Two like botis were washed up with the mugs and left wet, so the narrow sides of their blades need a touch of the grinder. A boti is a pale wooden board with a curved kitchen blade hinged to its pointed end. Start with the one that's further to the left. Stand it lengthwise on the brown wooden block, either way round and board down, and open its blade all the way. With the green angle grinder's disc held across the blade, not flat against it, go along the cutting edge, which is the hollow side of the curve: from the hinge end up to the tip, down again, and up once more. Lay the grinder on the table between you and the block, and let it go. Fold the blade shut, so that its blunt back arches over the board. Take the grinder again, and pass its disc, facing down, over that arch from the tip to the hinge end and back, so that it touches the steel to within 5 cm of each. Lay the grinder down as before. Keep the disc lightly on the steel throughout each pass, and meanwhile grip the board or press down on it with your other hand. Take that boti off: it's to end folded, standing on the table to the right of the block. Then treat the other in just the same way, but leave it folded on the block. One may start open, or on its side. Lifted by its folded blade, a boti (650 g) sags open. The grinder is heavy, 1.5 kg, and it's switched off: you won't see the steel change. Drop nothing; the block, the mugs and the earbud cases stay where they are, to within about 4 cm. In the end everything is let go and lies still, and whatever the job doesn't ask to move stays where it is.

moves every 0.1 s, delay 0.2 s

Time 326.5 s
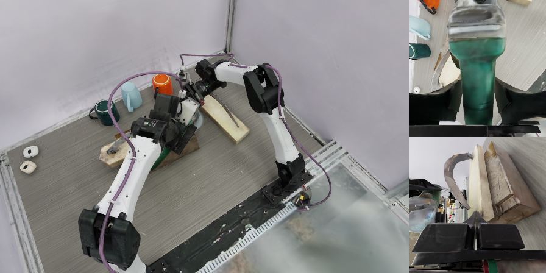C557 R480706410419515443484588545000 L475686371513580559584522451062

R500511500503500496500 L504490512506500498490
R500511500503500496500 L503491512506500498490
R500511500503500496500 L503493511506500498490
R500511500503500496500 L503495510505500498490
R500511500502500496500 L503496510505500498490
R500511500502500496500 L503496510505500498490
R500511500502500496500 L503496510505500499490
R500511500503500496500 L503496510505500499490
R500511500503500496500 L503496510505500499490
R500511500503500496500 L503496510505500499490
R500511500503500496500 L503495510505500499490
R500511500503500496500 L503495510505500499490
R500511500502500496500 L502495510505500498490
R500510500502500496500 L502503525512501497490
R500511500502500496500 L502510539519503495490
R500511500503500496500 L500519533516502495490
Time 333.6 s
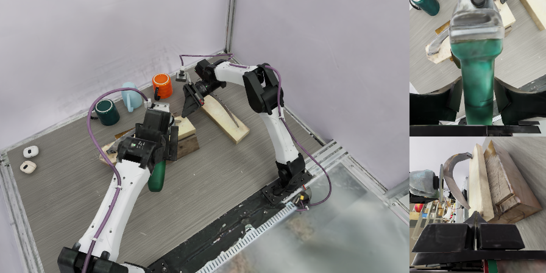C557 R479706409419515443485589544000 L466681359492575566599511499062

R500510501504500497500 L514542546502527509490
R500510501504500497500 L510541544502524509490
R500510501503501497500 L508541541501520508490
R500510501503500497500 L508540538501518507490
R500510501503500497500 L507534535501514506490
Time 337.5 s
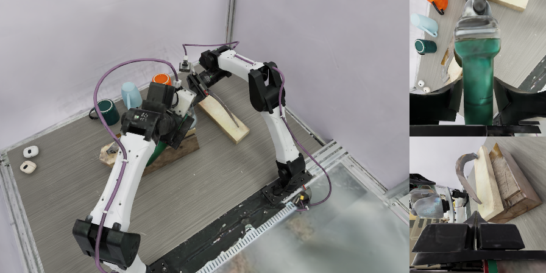C557 R484696411420519443487587547000 L474672368512579560586522454062

R500504500 L535510453502517470490
R500504500 L527519468510518474490
R500504500 L520526488518519478490
R508499498510500499515 L514536505524518481490
R517493496520500500515 L511540514528519483490
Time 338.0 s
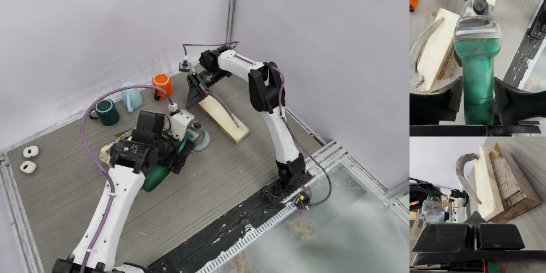C557 R484696411420519443487587548000 L480679349536575556583501445062

R525486493530500500528 L511540515527518485490
R529474492537500502516 L513536513527518485490
R530467496542500504525 L515536512522517486490
R530472498543500503516 L517538512518516487490
R530481499542500502525 L518535513515514489490
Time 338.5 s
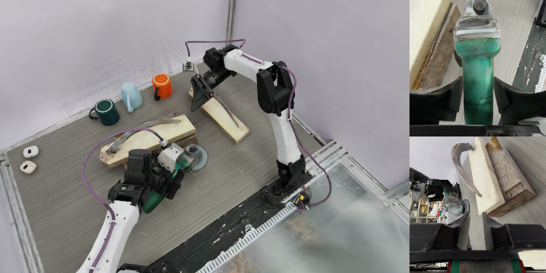C557 R490694408421532448489576564032 L475707344546565561580498440062

R530487500540500500516 L519535513513512491490
R530487501540501500525 L519532510510512491490
R530485502541501500516 L518530505508511491490
R530484502541501501525 L518522502506511492490
R530482502541501501516 L518517500505511491490
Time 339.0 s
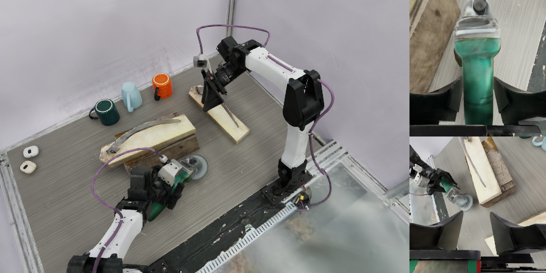C557 R500686404420550466487541591068 L475725344549561562579499439062

R521489505531500500510 L517513498505511492490
R513496508521500499500 L517513496504511492490
R505502510512500499500 L516518490500510492490
R503507508506500499500 L515523484496510493490
R502506506505500499500 L513527478493509493490
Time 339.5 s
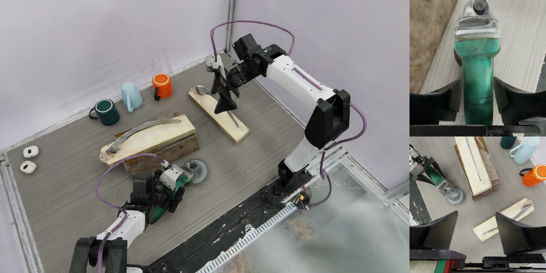C557 R508679402419557485487507599088 L475732344549561562579499439062

R502506505504500499500 L512530473490508494490
R502505504503501499500 L510536466486507495490
R501502503 L509543458481507496490
L505555439472505497527
R501497500 L501568421462504499527
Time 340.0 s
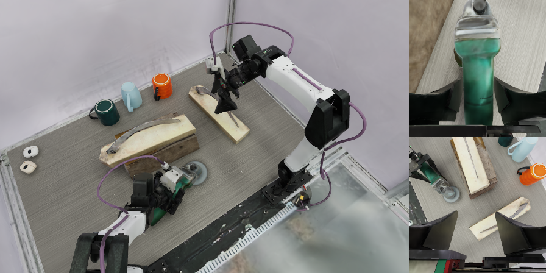C557 R509682404420559488487503599088 L475734343549561562579498439062

R501497499 L501547433466504500526
R501497499 L500532439467503501500
R501498498 L500508449472503500500
R501498498 L500492458476502500500
R500498498 L499493458474502503500
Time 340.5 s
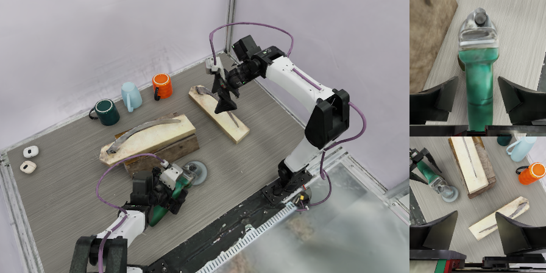C557 R509682404420559489488502599088 L475728346550557565578501438088

L497503458469501506500
L496508459462501510500
L494510463457500514500
L494539459455500513500
L493574454453500511500
